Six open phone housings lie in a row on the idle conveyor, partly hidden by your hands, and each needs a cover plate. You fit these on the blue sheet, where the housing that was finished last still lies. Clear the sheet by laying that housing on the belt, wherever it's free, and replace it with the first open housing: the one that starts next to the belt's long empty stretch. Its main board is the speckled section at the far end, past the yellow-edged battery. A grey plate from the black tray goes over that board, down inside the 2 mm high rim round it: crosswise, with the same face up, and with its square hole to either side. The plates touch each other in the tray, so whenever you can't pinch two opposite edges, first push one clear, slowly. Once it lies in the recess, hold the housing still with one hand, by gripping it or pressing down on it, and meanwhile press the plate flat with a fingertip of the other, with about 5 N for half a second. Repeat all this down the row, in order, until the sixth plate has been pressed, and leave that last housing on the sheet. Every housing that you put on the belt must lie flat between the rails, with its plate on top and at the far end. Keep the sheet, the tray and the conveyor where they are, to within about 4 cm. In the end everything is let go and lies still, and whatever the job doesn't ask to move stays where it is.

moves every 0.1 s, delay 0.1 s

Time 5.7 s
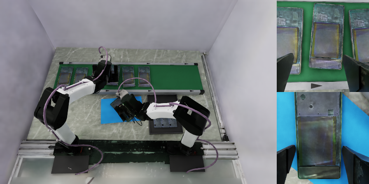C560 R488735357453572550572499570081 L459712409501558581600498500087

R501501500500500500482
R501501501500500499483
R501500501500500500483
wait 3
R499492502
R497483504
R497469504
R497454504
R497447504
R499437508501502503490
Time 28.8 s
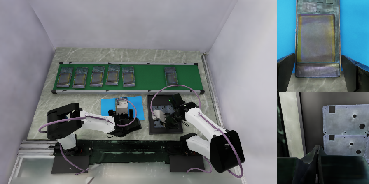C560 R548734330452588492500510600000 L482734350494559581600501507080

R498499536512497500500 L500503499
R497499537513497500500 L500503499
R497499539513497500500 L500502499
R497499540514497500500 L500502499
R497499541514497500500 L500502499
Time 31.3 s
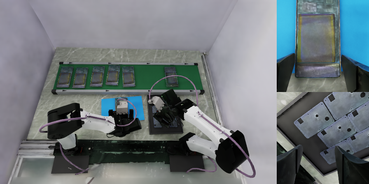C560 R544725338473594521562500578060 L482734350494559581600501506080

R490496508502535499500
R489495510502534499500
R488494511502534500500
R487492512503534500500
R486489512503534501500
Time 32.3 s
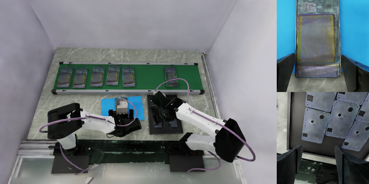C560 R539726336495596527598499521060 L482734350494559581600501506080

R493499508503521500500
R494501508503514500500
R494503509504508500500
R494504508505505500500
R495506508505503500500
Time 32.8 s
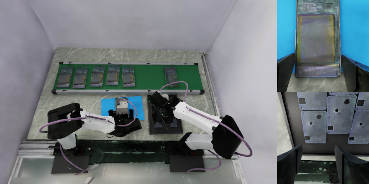C560 R538727336500597525600499503060 L482734350494559581600501506080

R495508508505502500500
R496509508504501500500
R496506508504501500500
R496504508505501500500
R496501508505501500500
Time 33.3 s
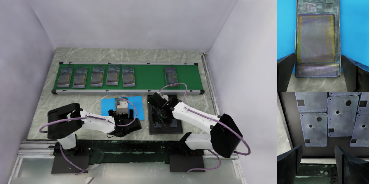C560 R537729336500597526600499502060 L482734350494559581600501506080

R496501508504501499500
R496500508504501499500
R496500508504501499500
R496499507504500500500
R496498506504500500500
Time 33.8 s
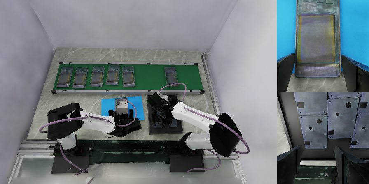C560 R537730337501596527600498502060 L482734350494559581600501507080

R498498504
R499498502
R499499501
hold
hold
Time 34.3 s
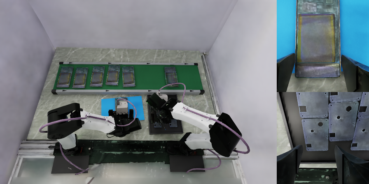C560 R537730338502596530600498501060 L482734350494559581600501507080

R498499497
R498499494499499501500
R497499492
R498498491
R499498489498499501500
R500498490
R502498492
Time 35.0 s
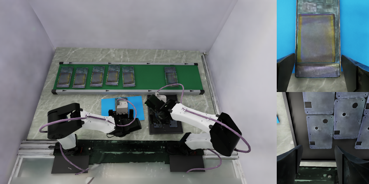C560 R535730336500595530600499503060 L482734350494559581600501507080

R503499493
R504499493
R504499493
R504500494
R503501495
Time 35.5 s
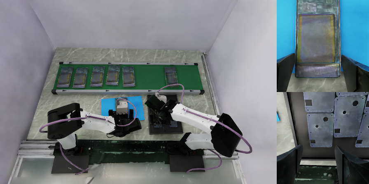C560 R535729336500595530600499503060 L482734350494559581600501507080

R502502496
R501502497
R501502498
R501502498
R501502499
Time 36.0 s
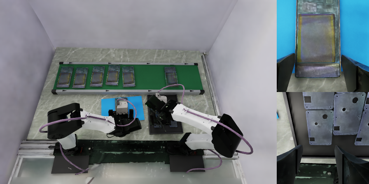C560 R535729335500596528600499503060 L482734350494559581600501507080

hold
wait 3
R500504501
R500507501
R499508501
R497508503
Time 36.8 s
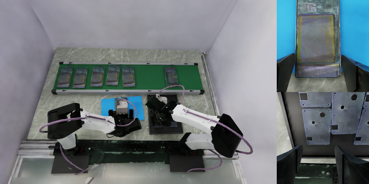C560 R537731333501596527600498503060 L482734350494559581600501507080

R496508504
R496509504
R496509504
R496509504
R495506504
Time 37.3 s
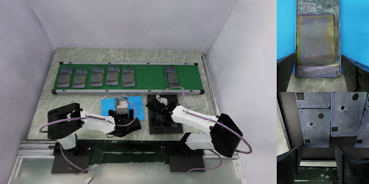C560 R537733333501596527600498503060 L482734350494559581600501507080

R496504504
R496502504
R496502504
R496502504
R497502503
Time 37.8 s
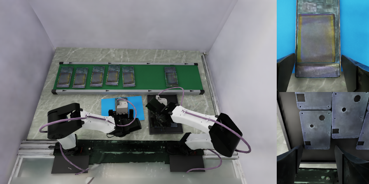C560 R536734334501596528600499503060 L482734350494559581600501507080

R497502503
R498501502
R498500502
R498500502
R498500502
R498500502
R498500502
R498500502
R498500502
R498500502
R498500502
R498500502500500500477
R498500502500500500477
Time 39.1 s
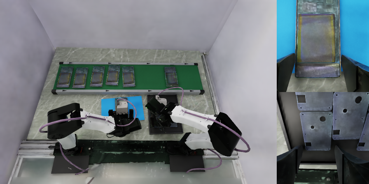C560 R536734334501596528600498503055 L482734350494559581600501507080

R498500502500500500482
R499500501500500500493
R499500501500500500493
R499500501500500500494
R499500501500500500504
R499500501500500500490
hold
R499500501500500500504
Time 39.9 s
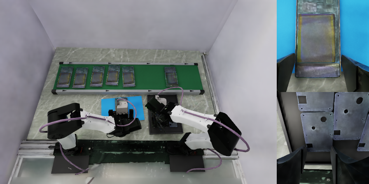C560 R536734334501596528600498503044 L482734350494559581600501507080

R499491501
R499481501
R493472510500495500500
R487465518500489500500
R481471528500481500500
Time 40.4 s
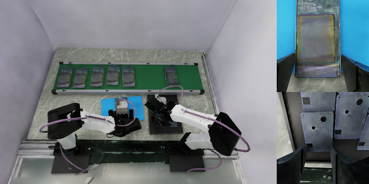C560 R533730337498596529600500506044 L482734350494559581600501507080

R480481531498475498500
R489491521498479497490
R485493524499477498504
R480491529500475500500
R473490539501471501500
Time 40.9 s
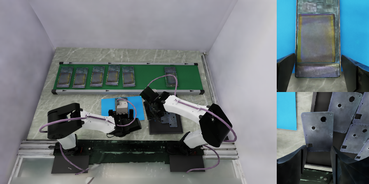C560 R526728347494597525595497532044 L482734350494559581600501507080

R469490544501469502490
R478490531502476503490
R478490530501476503504
R478490532501474502500
R482490527501479502500
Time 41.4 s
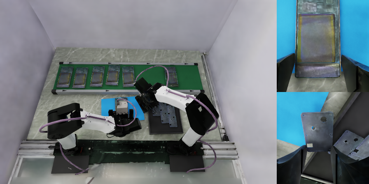C560 R517728360486597522582498557044 L482734350494559581600501507080

R481490529501477501500
R481490527500475501500
R475489528500472501490
R474491524499470501490
R477492511498469500504
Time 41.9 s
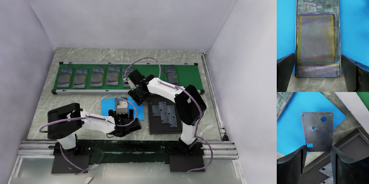C560 R509728371480596520565498576044 L482734350494559581600501507080

R478492504498468499500
R477491499498468500500
R475491494498467500500
R473491491498466500500
R472491491498466500500
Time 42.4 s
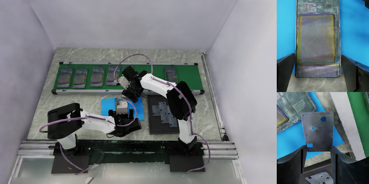C560 R501729374476596512536498593044 L482734350494559581600501507080

R475492492498468500490
R478492492497471500504
R484492491497476499500
R487492491497480499500
R490493491497483500500
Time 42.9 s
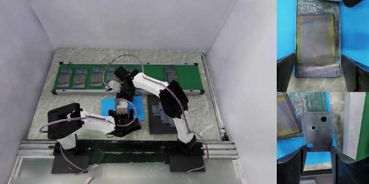C560 R493729375474596505507497600044 L482734350494559581600501507080

R491493491497484500490
R493496492497488500490
R495498492497491500504
R497499492497494501500
R497496492497495501500
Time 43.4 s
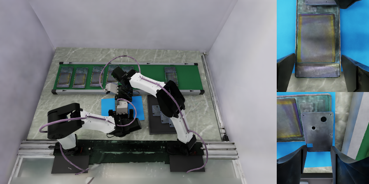C560 R491731375475597501497498600044 L482734350494559581600501507080

R498495493497496501500
R498495493497496501500
R498495493497497501500
R498495493497497501500
R498494493497497501500
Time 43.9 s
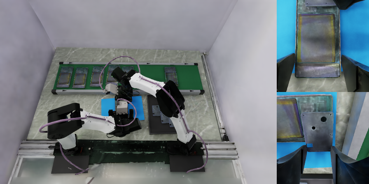C560 R491731375474597501495498600044 L482734350494558581600501507080

R498494493497497501500
R499494495
R499495497
R499496499
R500497500
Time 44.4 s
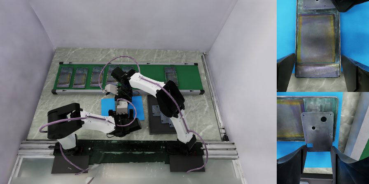C560 R490730373474596497493501600044 L482734350494558581600501507080

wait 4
R496501501501502501500
R494502501502502502500
R491504501502503503490
R492504502502503503504
R493507502502504503500
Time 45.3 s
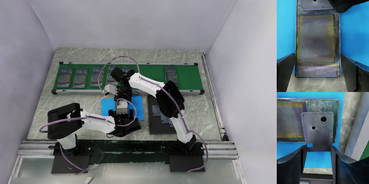C560 R489730373472596498492500600044 L482734350494558581600501507080

R495510501501504503500
R496512500501504503500
R498512499500504501500
R499509499500504501500
R499506499500503501490
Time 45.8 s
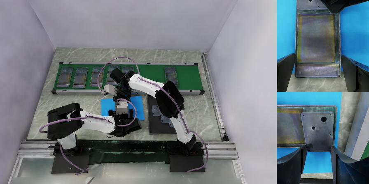C560 R487732373471596499493498600044 L482734350494558581600501507080

R499506500500503501504
R500506499500503500500
R501506499500503500500
R501506498
R502505499
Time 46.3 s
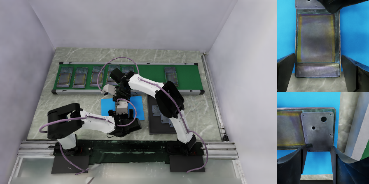C560 R487733373470595500495498600044 L482734350494558581600500507080

hold
R500499502
hold
hold
hold
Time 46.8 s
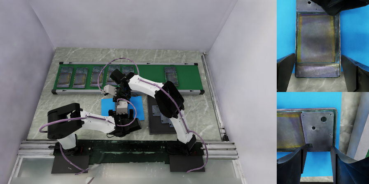C560 R487733373470595500496498600044 L482734350494558581600500507080

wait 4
R501499500500500500514
R501499500500500500514
R501499500500500500511
hold
hold
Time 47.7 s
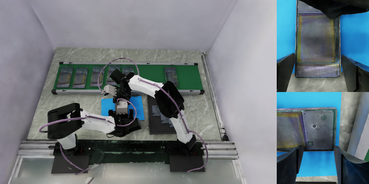C560 R487733373470595500496498600057 L482734350494558581600500507080

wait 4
R496494500
R492489500
R488486501
R482483502
R484488501
R490498499
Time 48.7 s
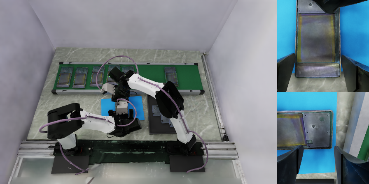C560 R483727374467594503495495600057 L482734350494558581600500507080

R498508497497501497460
R500510497497501497460
R498508499497501498460
R498508500498501498481
R497507500498501498486
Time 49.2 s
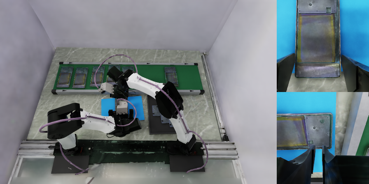C560 R483728373469595501496497600001 L482734350494558581600500507080

R498504499
hold
R498497499
R498501500
R499505501
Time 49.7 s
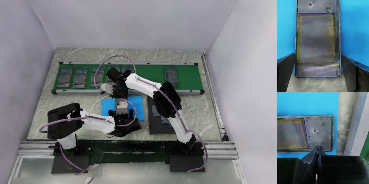C560 R483730373470596500496499600000 L482734350494558581600500507080

R500510501
R500513502
R500513502
R501516500
R502519500
R502520499
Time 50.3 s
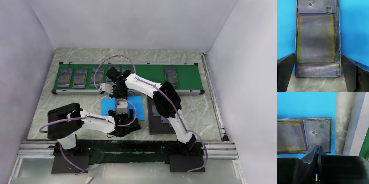C560 R482730373469595501496498600000 L482734350494558581600500507080

R502521500
R502520500
R502518500
R502515500
R502512499
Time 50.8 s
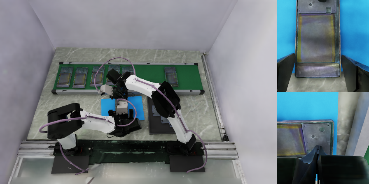C560 R482734373470595501496498600000 L482734350494558581600500507080

R502511500
R502511500
R502511499
R502510499
R502510499
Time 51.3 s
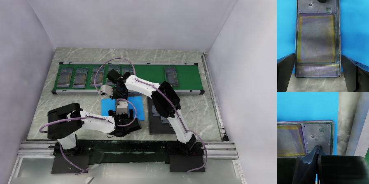C560 R482734373470595501496498600000 L482734350494558581600500507080

R502510499
R502510499
R502510499
R502510499
R502510500
R502510499
R502509499
R502509499
R502500500
R502491499
R510480500500504500500
R518469500500509500500
R532468500499517499516
R545468501499523499516
R552472501500528500515
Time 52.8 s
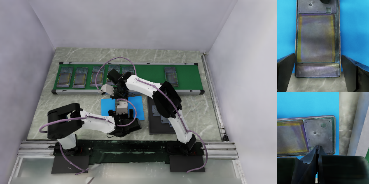C560 R489731371472596502508500600015 L482734350494558581600501507080

R553476505501530501500
R549481502502531501500
R544483498504530502500
R542484492504530503540
R542483489505530503540
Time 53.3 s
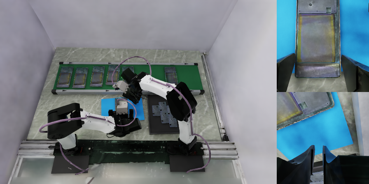C560 R506729367478597508539501592026 L482734350494558581600501507080

R529483495505523504534
R528484494505523504507 L502492502
R530487492505524503500 L503484504
R528490491504520502500 L504482504
R529488491504520502500 L505467504
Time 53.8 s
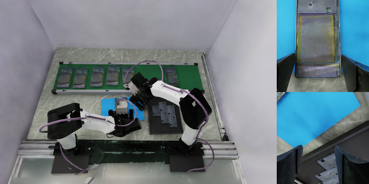C560 R518727360481597515561500579060 L482734349494560580600501506080

R528488493504520503500 L506453505
R530491490503521502500 L507443507503499498490
R533491488503521501500 L511434516506499496490
R531490489503521501500 L514429524509498496490
R533492487503521501500 L515427530511498496490
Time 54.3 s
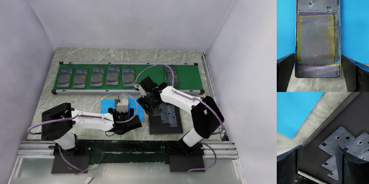C560 R527726354483596520576500565060 L483725347495567574600504504080

R525493491502517500500 L510439529511498497490
R526494490502516500500 L512447537512498497490
R527495489501517499500 L516454544511499498490
R534497484500519499500 L523454554512499497490
R530495487501516499500 L524457549512498496490
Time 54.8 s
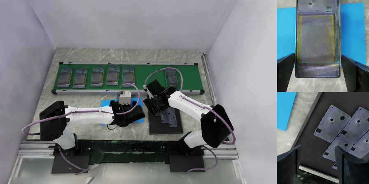C560 R535725350486596524587500549060 L487714354494568573600505504080

R529495486501516499500 L526464550513499496490
R530497485500516498500 L527468552512499496490
R535498482499518498500 L532468560513499495490
R531498485499516498500 L529466555514498494490
R530499484499516498500 L530465556515499493490
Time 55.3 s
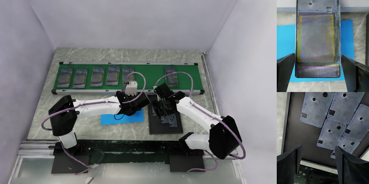C560 R543724345490596527595501532060 L494714366493569572600507502080

R530500482499516498500 L530464556514499493490
R534501479499518497500 L534463563514499493490
R529500484499514497500 L527463555515497493490
R521500488499510497500 L520463544515497493490
R519502489498509497500 L519464544515497494490
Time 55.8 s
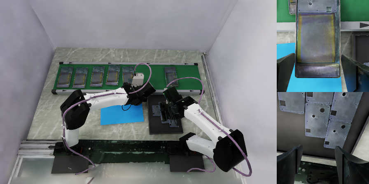C560 R550724340494596529599501517060 L501715377496569572600506500080

R522504487498510497500 L525462553515497494490
R526504484499512497500 L531462565515497493490
R523503487499510498500 L524464558514496494490
R517505489499508498500 L521467556514497494490
R513507492499505497500 L522469556514497495490
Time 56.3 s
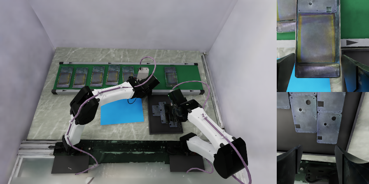C560 R556725337497596529600502507060 L508715389497569572600505499080

R510510493498504497500 L525470559514497495490
R509507495500503498500 L520469554514496495490
R507506499501503498500 L513475546514496496490
R506506501502503499500 L507477539513496497490
R505506502502503499500 L508477537514496496490
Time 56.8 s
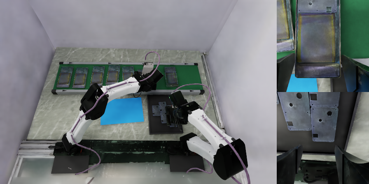C560 R557728335498597526600500505060 L515720399499569572600505497080

R505505503502502499500 L510476538514496495490
R505503503502502499500 L508470536515495494490
R504501503502502499500 L508467534516495493490
R505501502502502499500 L507467532516495493490
R505501502 L506470531516495493490
